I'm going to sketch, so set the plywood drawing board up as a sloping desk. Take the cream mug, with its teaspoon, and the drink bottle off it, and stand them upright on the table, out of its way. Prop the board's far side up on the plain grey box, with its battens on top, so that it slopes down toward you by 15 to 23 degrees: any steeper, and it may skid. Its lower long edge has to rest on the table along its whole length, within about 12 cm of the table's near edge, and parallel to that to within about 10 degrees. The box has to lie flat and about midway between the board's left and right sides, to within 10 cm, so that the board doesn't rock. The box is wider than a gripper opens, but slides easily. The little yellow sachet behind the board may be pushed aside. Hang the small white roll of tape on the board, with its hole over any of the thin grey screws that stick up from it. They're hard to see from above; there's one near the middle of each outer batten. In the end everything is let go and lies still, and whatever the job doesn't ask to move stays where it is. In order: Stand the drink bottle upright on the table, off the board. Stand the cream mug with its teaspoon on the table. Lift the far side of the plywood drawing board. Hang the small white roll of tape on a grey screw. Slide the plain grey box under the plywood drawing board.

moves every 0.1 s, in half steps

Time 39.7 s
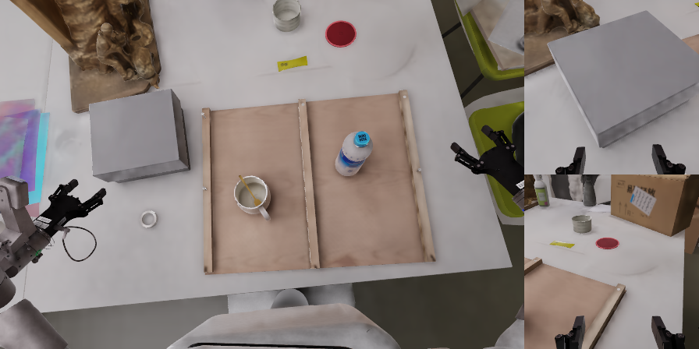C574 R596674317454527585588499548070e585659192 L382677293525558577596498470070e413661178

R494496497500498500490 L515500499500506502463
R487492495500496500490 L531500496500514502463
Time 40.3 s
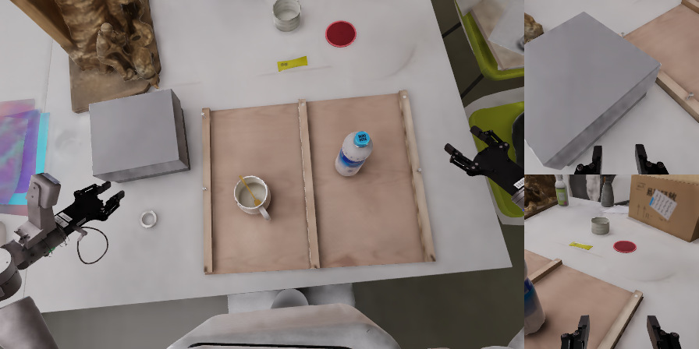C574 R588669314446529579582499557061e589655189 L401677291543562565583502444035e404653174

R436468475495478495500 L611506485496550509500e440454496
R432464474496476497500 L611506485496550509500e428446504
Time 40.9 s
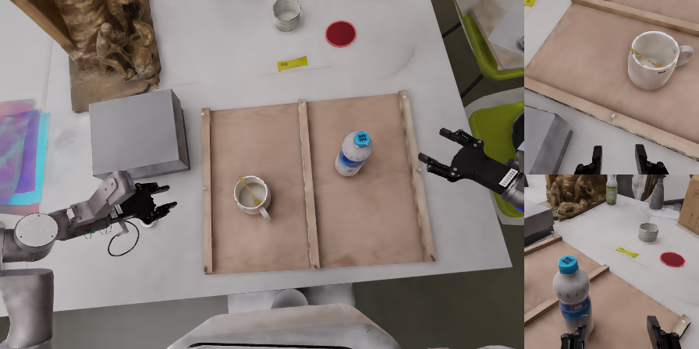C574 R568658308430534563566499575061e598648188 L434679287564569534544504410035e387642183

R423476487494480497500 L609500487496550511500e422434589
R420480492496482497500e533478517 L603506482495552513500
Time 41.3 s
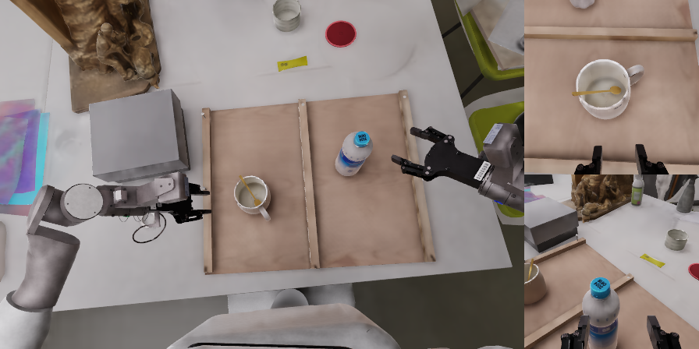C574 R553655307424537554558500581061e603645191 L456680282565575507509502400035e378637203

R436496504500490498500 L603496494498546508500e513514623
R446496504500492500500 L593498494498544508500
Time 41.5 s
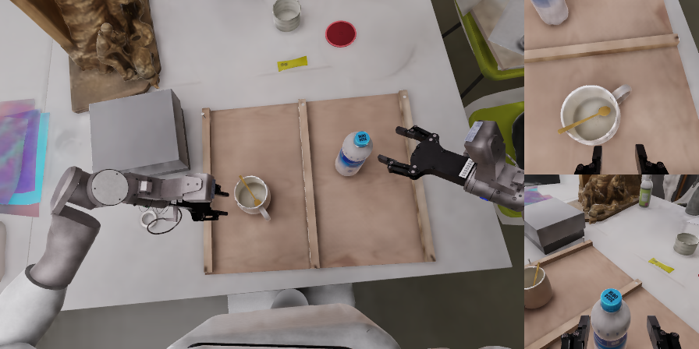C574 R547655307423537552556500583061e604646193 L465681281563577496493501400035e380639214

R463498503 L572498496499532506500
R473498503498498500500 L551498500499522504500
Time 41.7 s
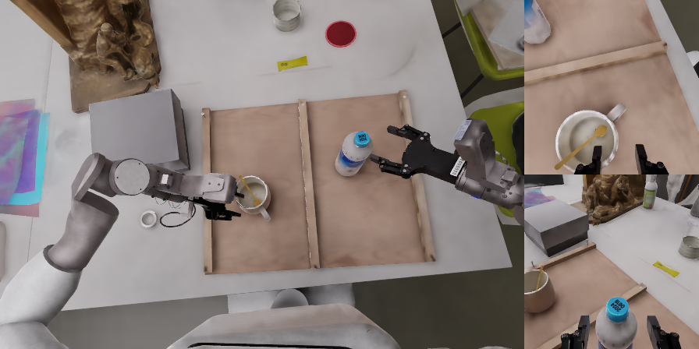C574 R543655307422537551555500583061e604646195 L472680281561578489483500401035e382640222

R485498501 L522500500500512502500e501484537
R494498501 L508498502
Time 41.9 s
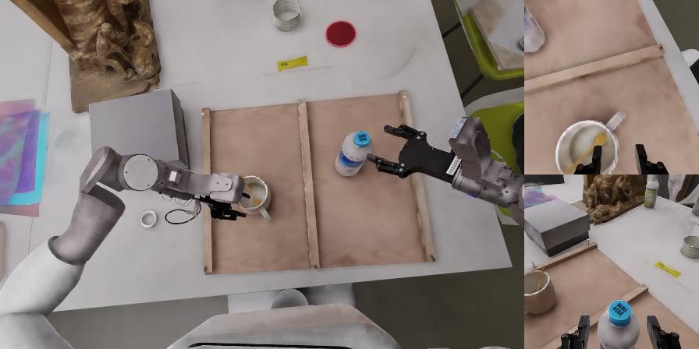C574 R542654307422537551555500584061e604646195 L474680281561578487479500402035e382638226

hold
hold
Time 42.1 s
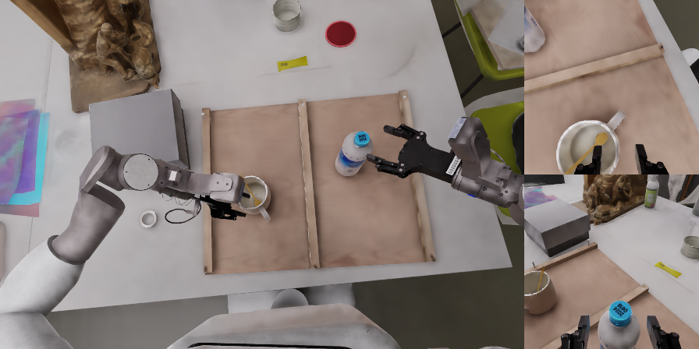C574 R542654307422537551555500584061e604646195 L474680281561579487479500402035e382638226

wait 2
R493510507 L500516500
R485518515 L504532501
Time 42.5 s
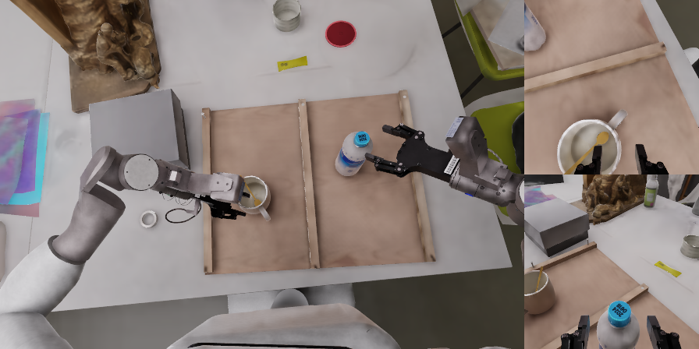C574 R541656309423538551555501584061e604647196 L474682281560579488479501402035e382638226

R471530523 L509552496
R464536530 L513562494e497494504
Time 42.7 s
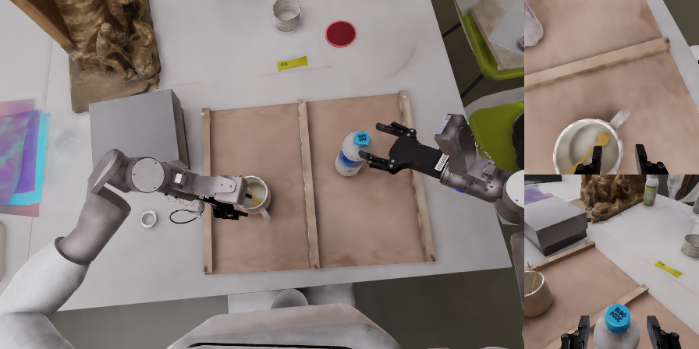C574 R539659311423538551555500583061e604648199 L475687281561578488480501402035e383639225

R467528524 L509556494e493486507
R474516517 L497546495
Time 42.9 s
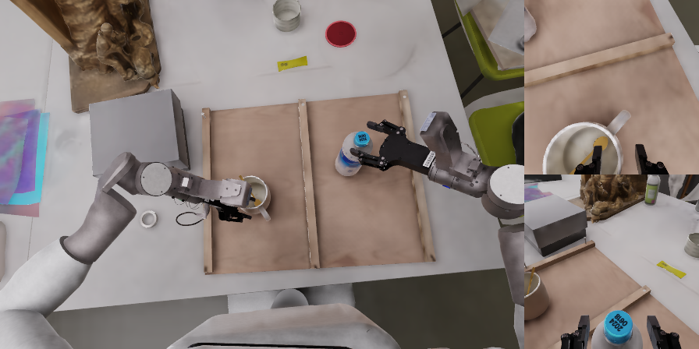C574 R536662313423538551555501584061e604649201 L476691281561578487479500402035e382638226

R486506509502498500460 L498524498500500502465
R493500503502498500460 L500510498500500500465
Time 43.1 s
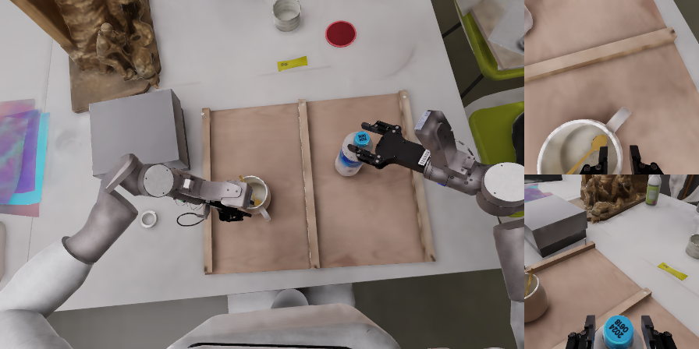C574 R534662314422537551555500584039e604649202 L475694281560579488479500402014e382638226

R498500500500500500468 L502502498500500500478
R498500500500500500487 L500500498500500500495
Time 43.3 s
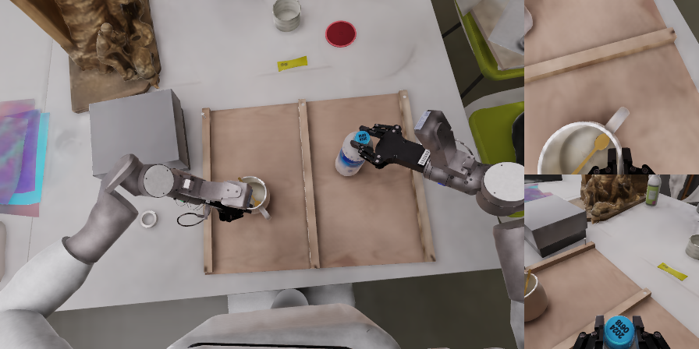C574 R534662314422537551555500584029e604649203 L476694281560579488479500402006e382638226

R498500500500500500487 L500500498500500500495
R500500500500500500487 L500500498500500500495
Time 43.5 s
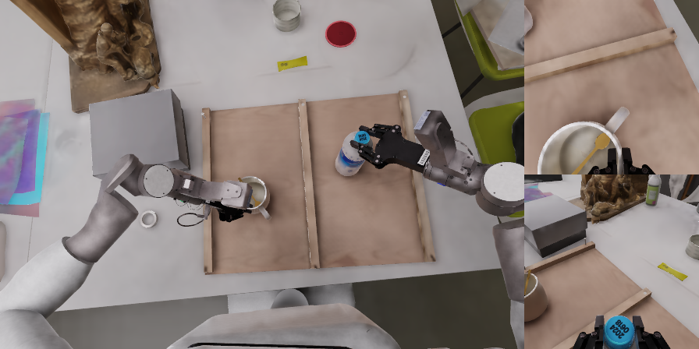C574 R534662314422537551555500584029e604649203 L476694281560579488479500402006e382638226

R500484500 L500486500
R500470500 L500470500
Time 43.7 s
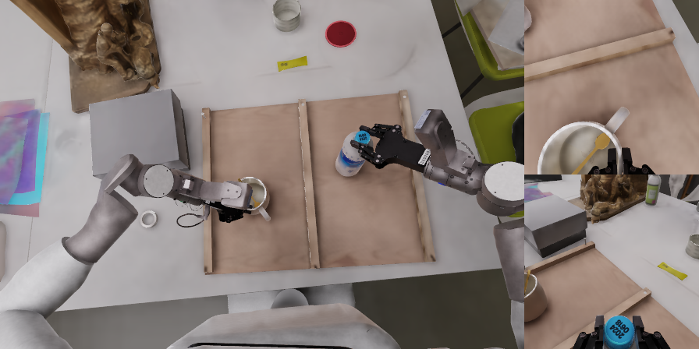C574 R534661314422538551555501584029e604649203 L475693280560579487480499402006e382637226

R500458500 L502458502e485468515
R500458500 L501456504e482462517
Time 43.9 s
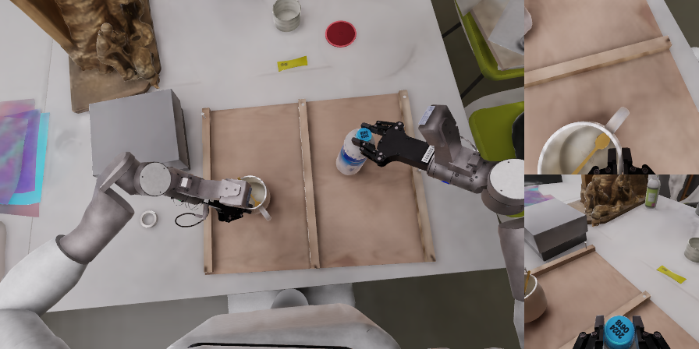C574 R534657314422538551555501584029e604649204 L476689280561578487480499402006e381635227

R500474500 L497474506
R500488500 L501488504
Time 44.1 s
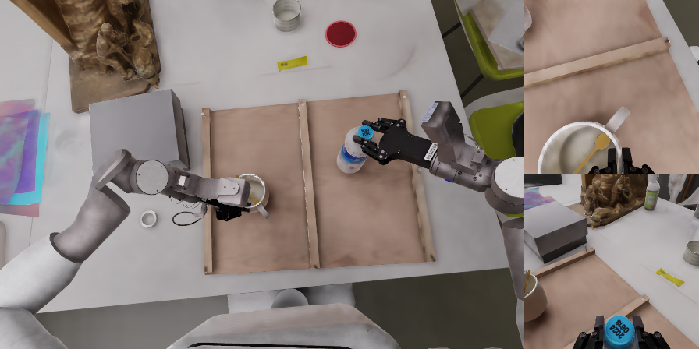C574 R534655314422538551555500584029e605649204 L475688281560579487480500402006e380633228

L502494500
L502494500
L502496502
L502496502
L502496502
hold
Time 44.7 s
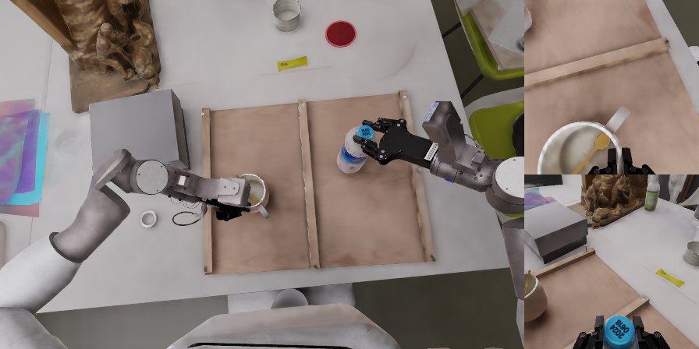C574 R534655314422537551555500584029e605649204 L475687281560579487480500402005e380633228

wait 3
R506496511 L486488499500498500495
R512490521500502500490 L472478497500494500495
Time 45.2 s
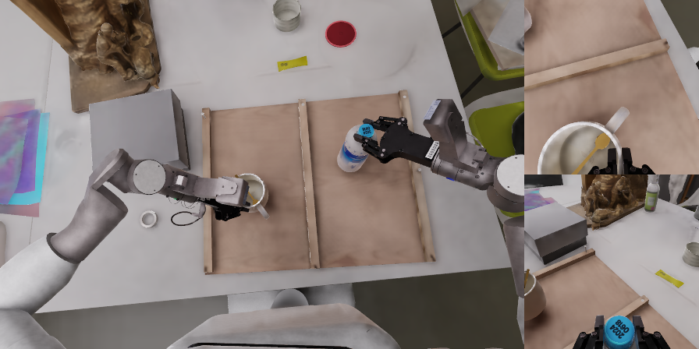C574 R535654315422537551555500584029e605649206 L474685281561579488481500402005e378631227

R527482540500506500490 L438466494500486500495
R536476554500508500490 L416458492500482500495
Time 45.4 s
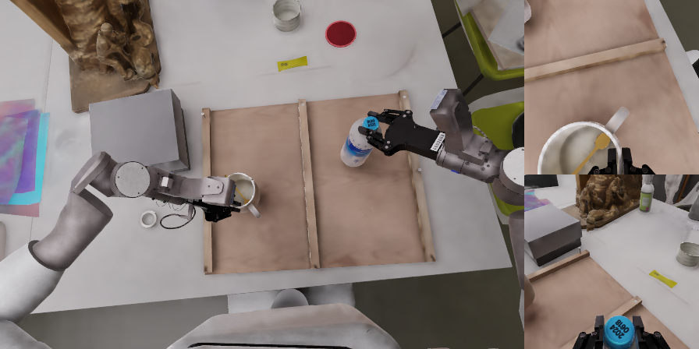C574 R538652319423537552557501582029e606649209 L468681280562578491485500401006e375627222

R549476573502512498490 L388474490500478502495e451410417
R557480584502514498490 L376492488499476504495e459398408
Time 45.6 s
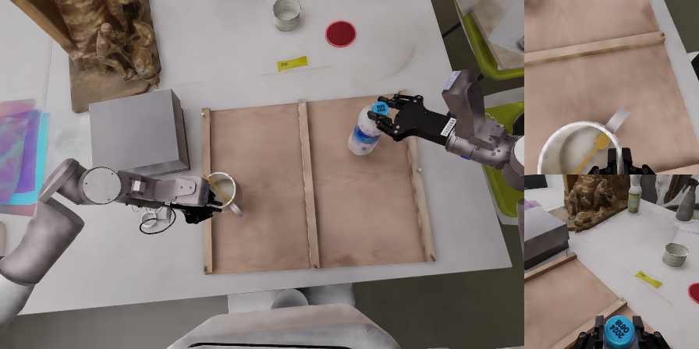C574 R543650327426538556560500580029e607648214 L458678279563578496493501400005e370618213

R560490589500514500490 L364506486499474506495
R562496592500516500490 L369508484499474504495
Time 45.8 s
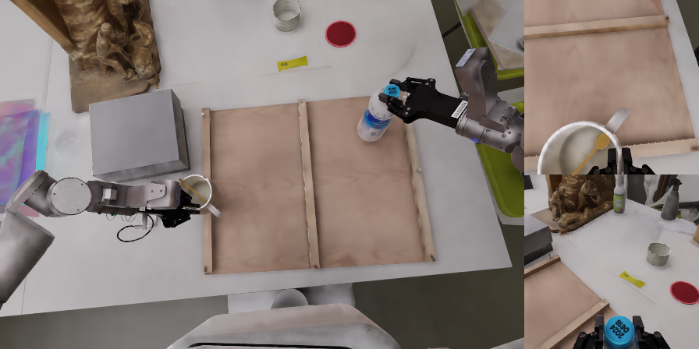C574 R549649336429538559564500577029e608647220 L445678278563578502502501400005e368607205

R562500592500516500490 L365510484497472504495
R560500589502516500490 L363510481497472504495
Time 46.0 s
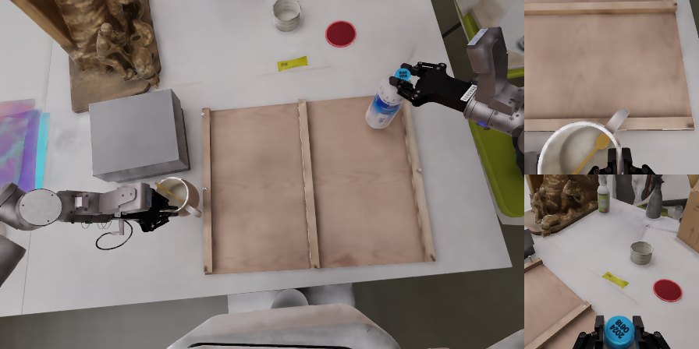C574 R553650342431538562567501574029e608647224 L436678277563578506509501400005e367599199

R562498592502516500490 L363512481497472504495
R562500592500516500490 L363512481495472503495
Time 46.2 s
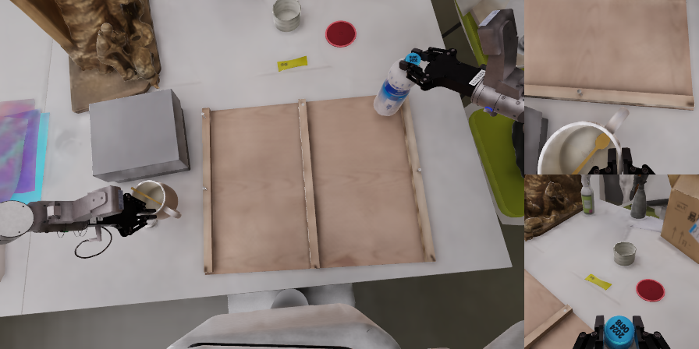C574 R561650353435538566572501569029e608646231 L420678276562578513520501402005e369589194

R562498592500516498490 L365510482495472503495
R560498591502516498490 L365508482497472504495e513446488
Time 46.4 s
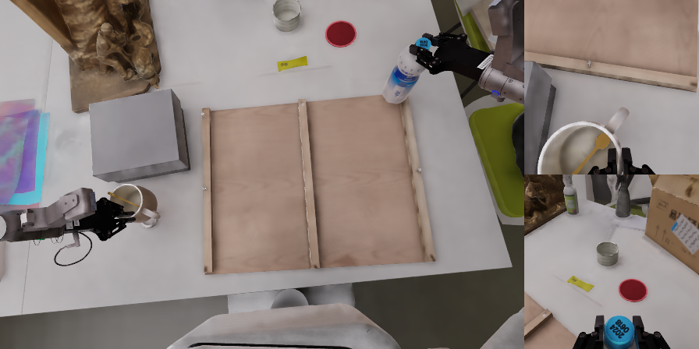C574 R566650360438538569575501566029e607645236 L411679275561578517527500404005e370585192

R560496591502516500490 L365508482497472504495e511458494
R560498591502516500490 L363510479497474504495
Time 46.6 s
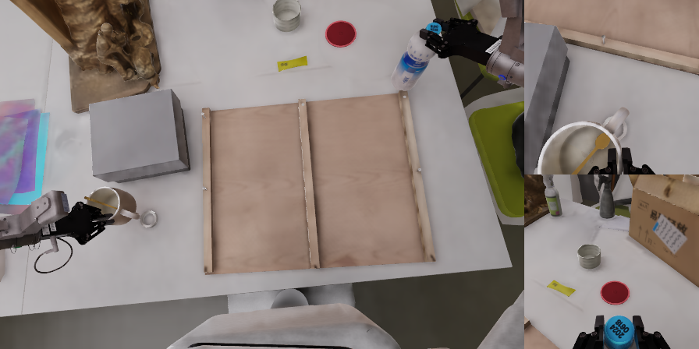C574 R574651371444538573579500561029e605643243 L395679273558578524537500407005e371580191

R560496591502516500490 L365510480498474502495
R558498591500516500490 L363508481498472502495
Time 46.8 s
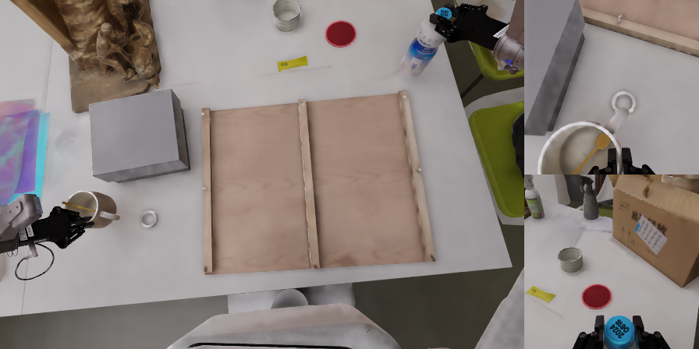C574 R580651380448538577583500556029e603641250 L382679272556578529546500411005e371580191

R545518572500512502490 L373522481497474504495
R530540555502510502490 L387538484497478504495
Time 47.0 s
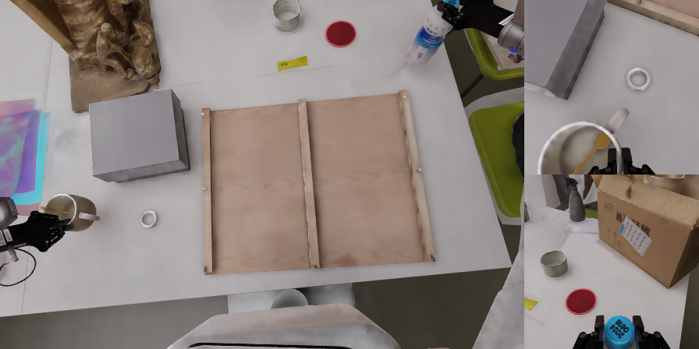C574 R584653387451537579585500553029e601640255 L370681271553578533553501415005e370581192

R515556527 L437564488498488502495
R502556509 L473582493
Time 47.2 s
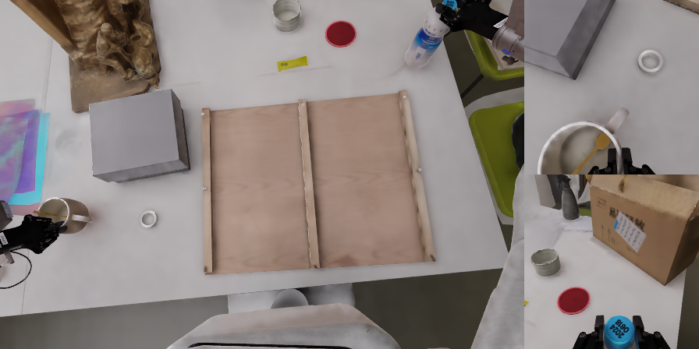C574 R585657389452537580586500551029e599640257 L365685270551579535556501417005e370584193

R500544502 L497568493
R498536500 L497546493
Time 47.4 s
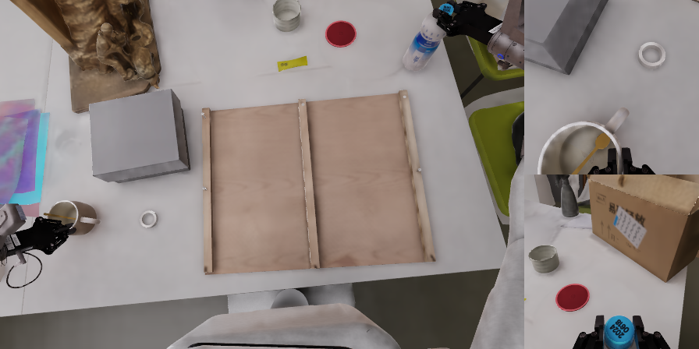C574 R585661389452537580586500551029e598641257 L365694270551579535556500417005e368590195

R498520500498500500521 L493520495498498500521
R498512498498500498521 L495510493498498500521
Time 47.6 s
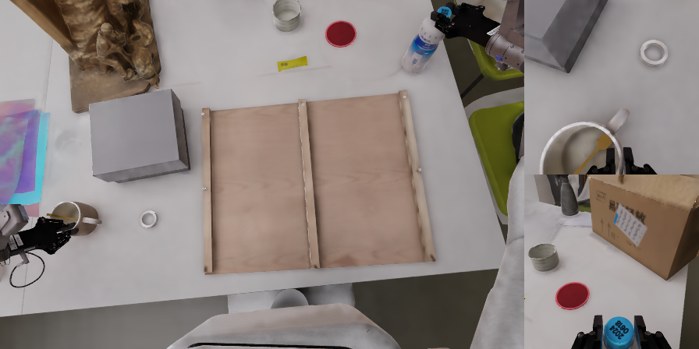C574 R585663389452537580586500551039e598641257 L365695270551578535556500417015e368591196

R498506500500500498517 L495504493498500502517
R500506500 L497504493
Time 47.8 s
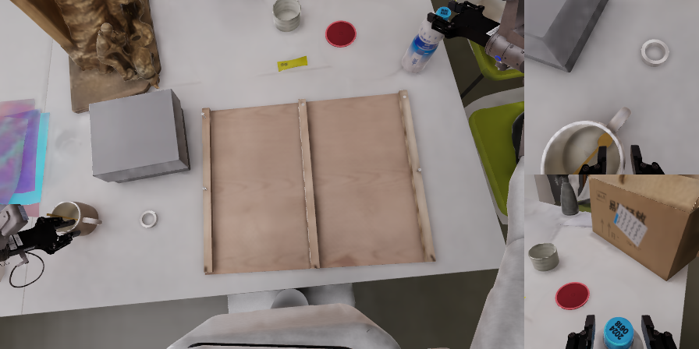C574 R585663389452537580586500551049e598641257 L365695270551578535556501417025e368591196

R500506500 L497504493
R500506498 L497504493
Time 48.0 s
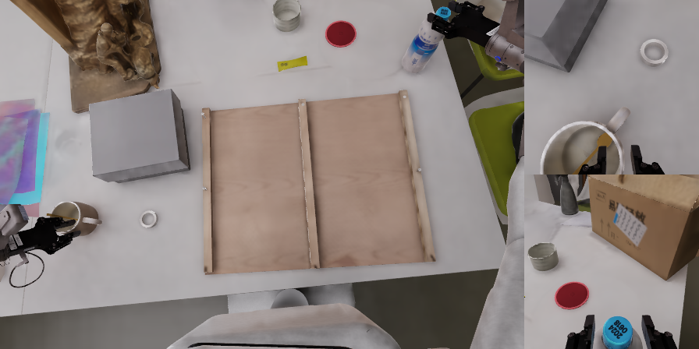C574 R585663389452537580586500551049e598641257 L365695270551578535556500417025e368591196

R498504500 L497504495
L497502495
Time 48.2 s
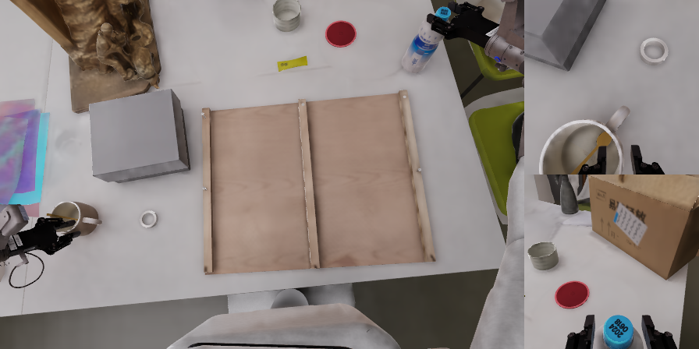C574 R585663389452537580586500551049e598641257 L365695270551579535556500417025e368591196

hold
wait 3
R509490485 L502490500
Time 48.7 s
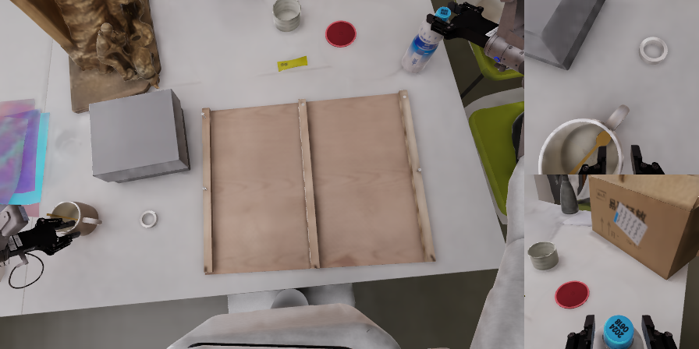C574 R585663388452537580586500551049e599641257 L364695269551579534556500417025e368591196

R518478473 L504478501
R532462451 L512456502
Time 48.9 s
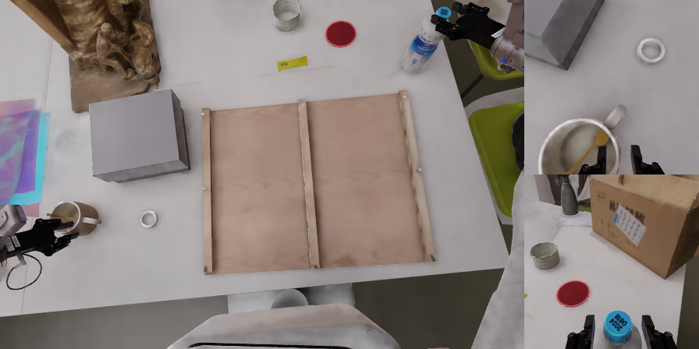C574 R587661386452537580586500551049e600641255 L365694269551579534556499417025e368589195

R535452434 L517438505
R492472425489512496494 L527432507504496499539
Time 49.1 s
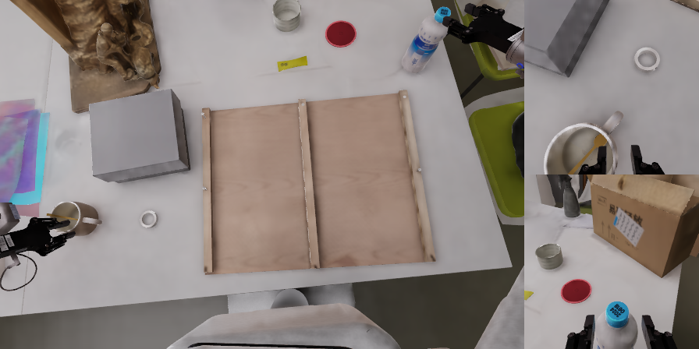C574 R590655379455539580587501549049e604642247 L367687269551579535557500418031e370584193

R444498424477524491494 L535436509505492497539
R395514422473526491500 L552466504507480495527
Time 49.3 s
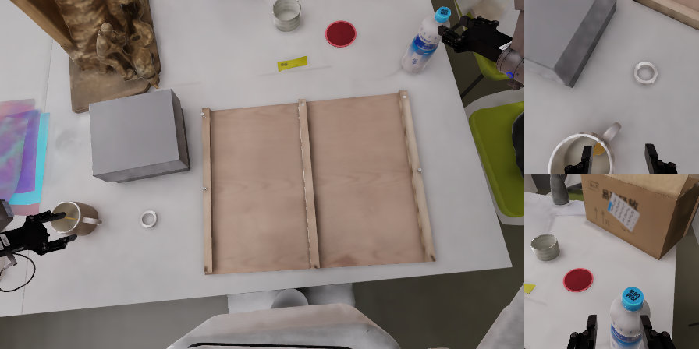C574 R584656372465548581592501539044e603646241 L370681270549578539561501421059e372578191

R384518428471528492500 L566490507512468492508
R373520430474526495500 L582506498510466490500
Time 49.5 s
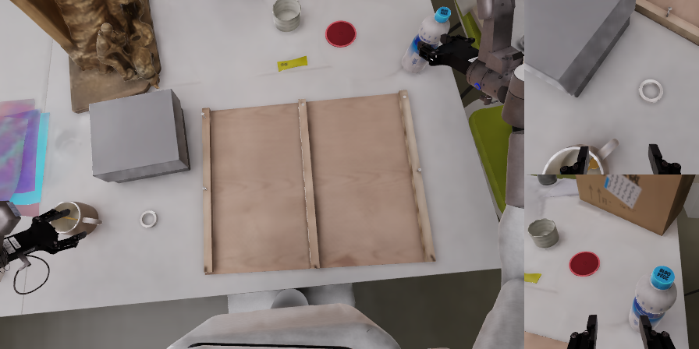C574 R574659364477558578596502527044e597652240 L376681272546574549571503429063e374573189

R374518437479526494500 L582506498508466489500
R373528439480522496500 L582512500511466488500
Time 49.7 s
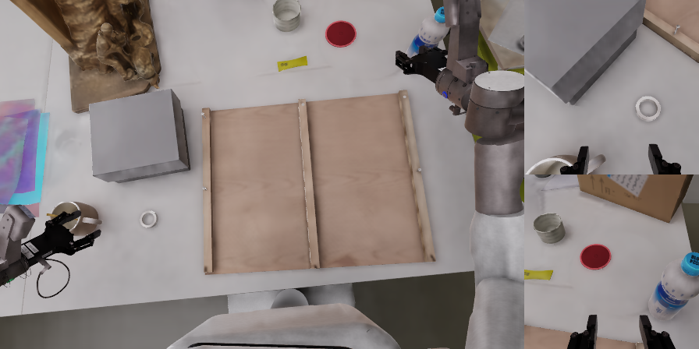C574 R564660361482561577598504520044e591656241 L383682272541571557579503439063e375570187

R380548428475524491500e476506518 L582522500511466488500
R360572412473522491500 L580546499510468490500
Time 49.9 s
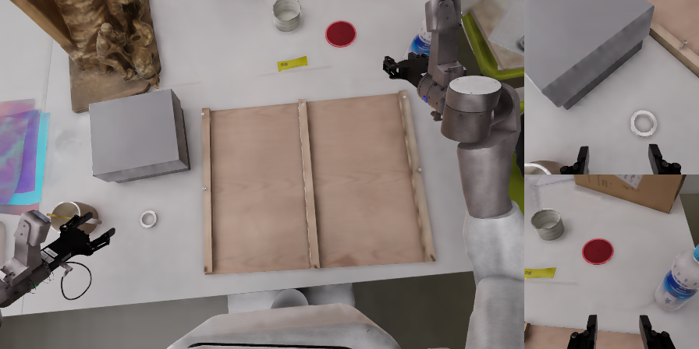C574 R558663357488564576599503514044e590657242 L390685272535568565587504450063e375571187

R344586400473518491500e409546496 L577562501508470489500
R334598398479512494500e418544482 L569568499506476489500
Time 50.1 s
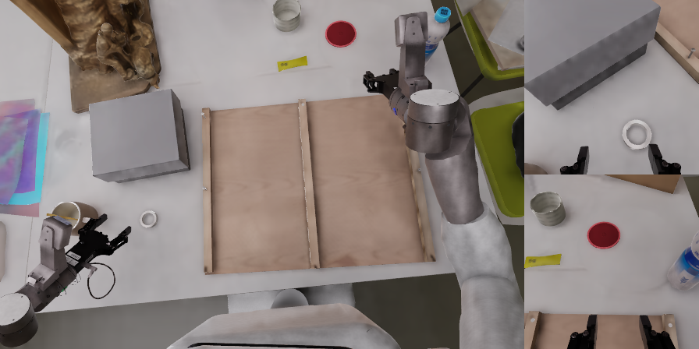C574 R547669351495569572600501507044e584660241 L396691273529565571592503460063e373576189

R338602403486506497500e434538471 L555564499506482491500
R359596417492496500500 L539548499503488493500
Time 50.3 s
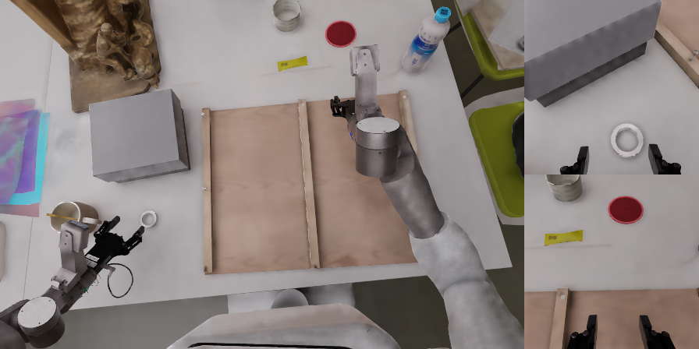C574 R531679342496571570600500505044e578664238 L401697273526562574594501465063e370582191

R396584437 L527534499501492494500
R407580443496500499500 L512516500
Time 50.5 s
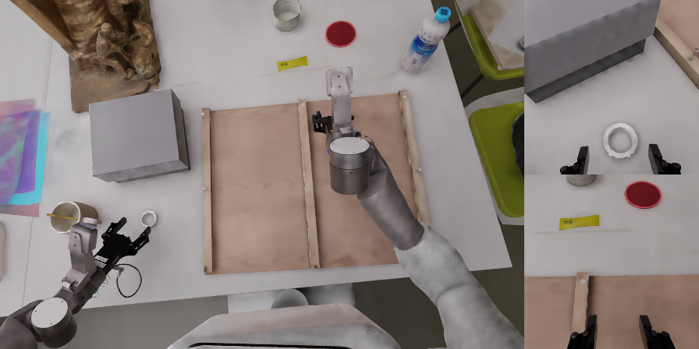C574 R522687337497572570600500505044e574666235 L402700273525562574595500467063e369586193

R409578445 L506506499
R431558458
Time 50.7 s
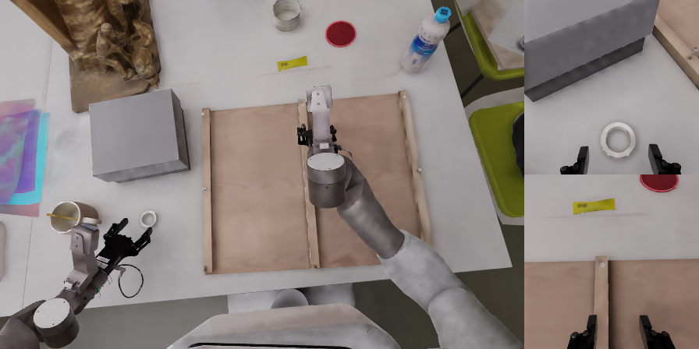C574 R515692333497572570600500504044e571667234 L403700272525562574595500468063e369586193

R453542468e463514472
R478520486e471510480
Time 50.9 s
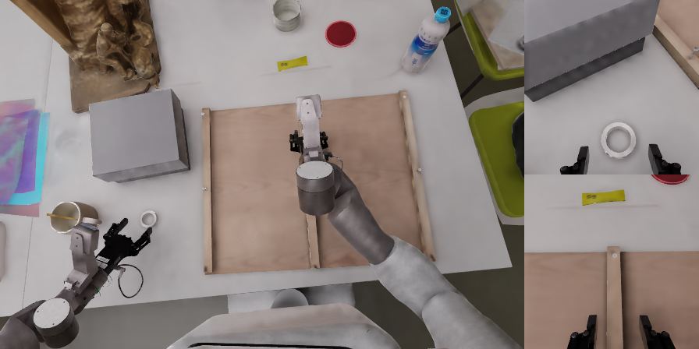C574 R510696330497572569600500505044e568668231 L403700272525562574595500468063e369586193

R490512490
hold
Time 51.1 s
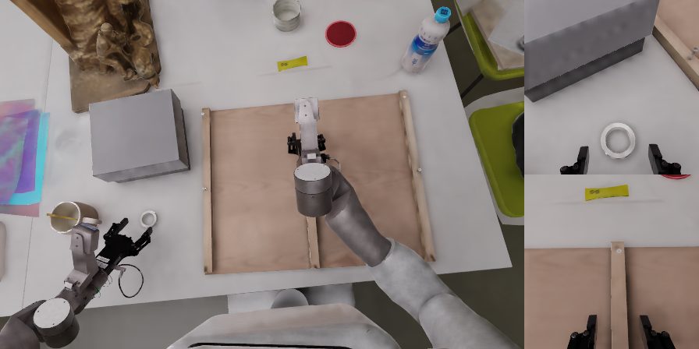C574 R509697329497572569600500505044e567668230 L403700272525562574595500468063e369586193

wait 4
R501514506 L502510509
R502526511 L507518518
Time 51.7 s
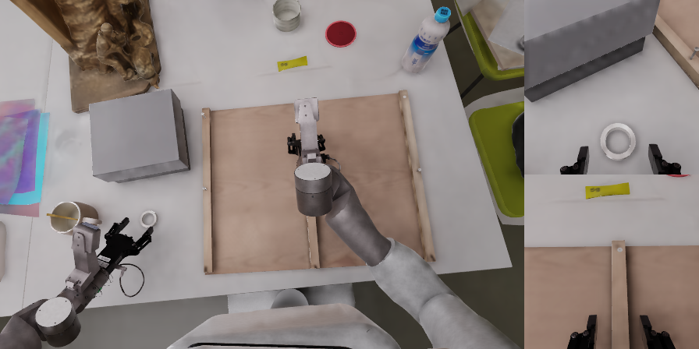C574 R509699330496573568600500505044e567668230 L403701273525562574595500468063e369588193

R505538515 L511530529
R504546519e498500502 L512536535
